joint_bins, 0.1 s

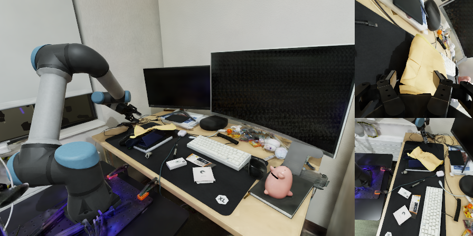R joints -148 -53 90 -107 -147 45, 561 270 118, 29 -81 -52, -18 -58 80, 62. Camera -249 -547 506, 80 50 -34, 51 -86 -6

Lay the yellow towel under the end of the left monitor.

124 136 113 148 131 140 187
